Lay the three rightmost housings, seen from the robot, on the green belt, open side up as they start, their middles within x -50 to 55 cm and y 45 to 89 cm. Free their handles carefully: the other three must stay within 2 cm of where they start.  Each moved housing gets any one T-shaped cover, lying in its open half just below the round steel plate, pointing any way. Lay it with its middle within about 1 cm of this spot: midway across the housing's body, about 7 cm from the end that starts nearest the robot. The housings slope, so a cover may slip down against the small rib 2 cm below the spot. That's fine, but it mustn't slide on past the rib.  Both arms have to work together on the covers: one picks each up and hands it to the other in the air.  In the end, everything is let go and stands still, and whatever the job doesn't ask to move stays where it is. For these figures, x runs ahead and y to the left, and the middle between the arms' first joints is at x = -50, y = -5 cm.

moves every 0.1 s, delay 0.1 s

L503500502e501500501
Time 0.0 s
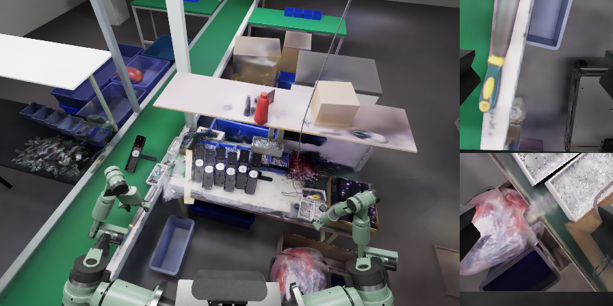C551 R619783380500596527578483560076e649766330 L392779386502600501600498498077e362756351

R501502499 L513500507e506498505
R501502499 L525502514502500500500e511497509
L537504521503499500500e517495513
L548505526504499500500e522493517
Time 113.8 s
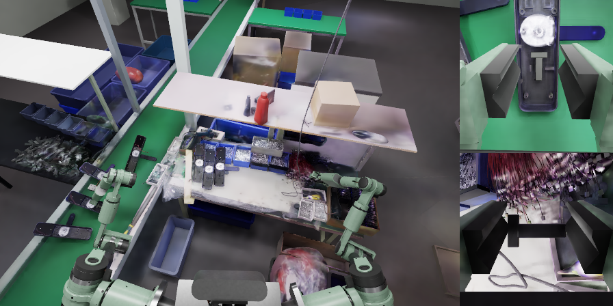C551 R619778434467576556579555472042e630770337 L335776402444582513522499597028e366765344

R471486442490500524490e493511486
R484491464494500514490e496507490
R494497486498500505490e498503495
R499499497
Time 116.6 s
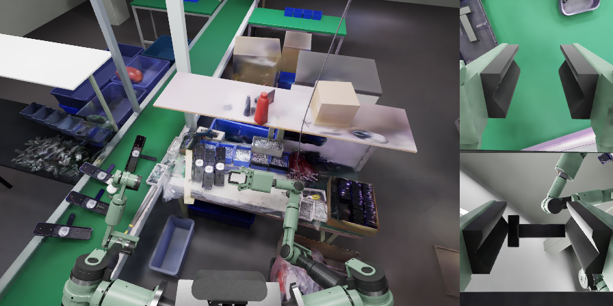C551 R503736411401484505485570430042e569767333 L361782418466588534560493580028e375768344

L655489540513552482500e545511500
L668471523517552480500e547510498
L669453502520550479500e548507497
L660437483522547479500e547505495
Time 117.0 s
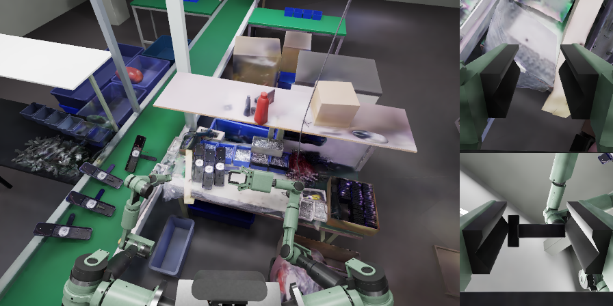C551 R503736411401484505485570430042e569767333 L428775431527579555591461512028e394772344

L642427467523541479500e544503494
L616424457522534480500e539502493
L588431454519527483500e532501494
L560445461514519486500e524500495
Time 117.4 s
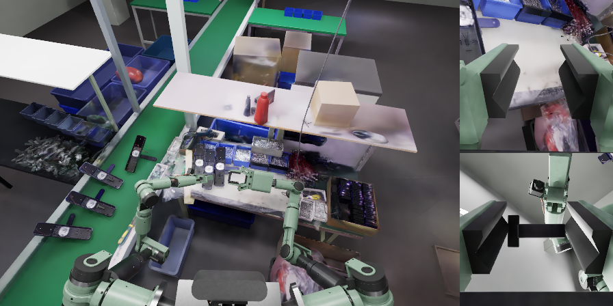C551 R503736411401484505485570430042e569767333 L479749418573550547569445453028e410774342

L533467476508511491500e514500497
L511488491503504497500e505500499
L502498499
hold
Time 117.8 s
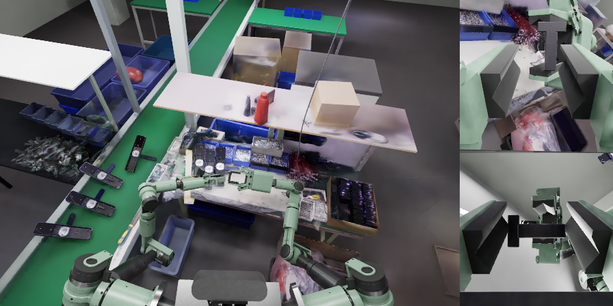C551 R503736411401484505485570430042e569767333 L496733407586533538550444434028e417774340

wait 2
L508501501e505500499
L524504503e513500495
L528505503501501500500e515500495
L515503501e508500497
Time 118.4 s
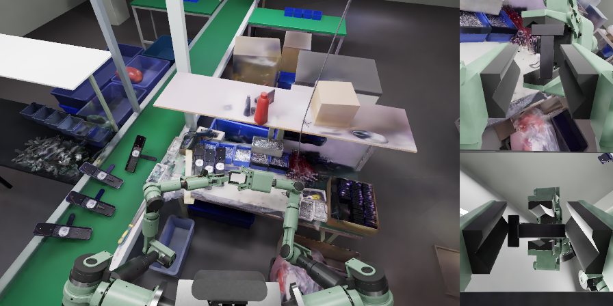C551 R503736411401484505485570430042e569767333 L501734408586533538550445433028e419774339

L503501500
hold
hold
hold
L500500500500500500472
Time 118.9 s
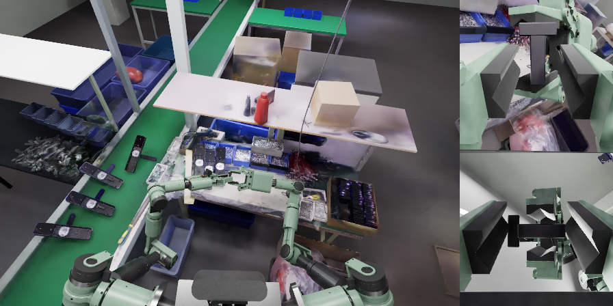C551 R503736411401484505485570430042e569767333 L504734408587533538550445433028e421774339

L500500500500500500472
L500500500500500500481
L500500500500500500492
L500500500500500500492
